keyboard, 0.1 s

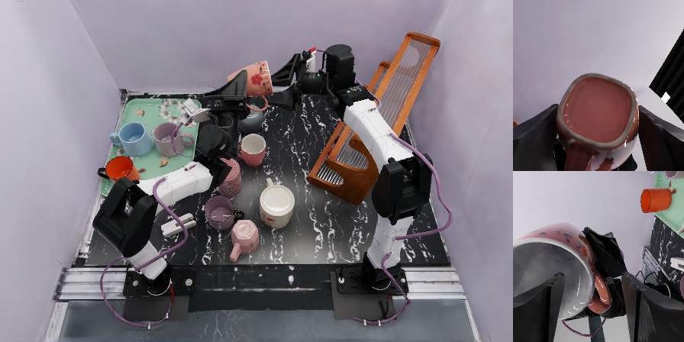R 27 606 601, -95 17 27, 16 99 -5, 58. L -41 575 598, 1 -35 94, -8 -93 -35, 73. Camera 953, -1 86 50, 100 1 0

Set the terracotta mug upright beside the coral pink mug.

R> a2 f1 L> x41
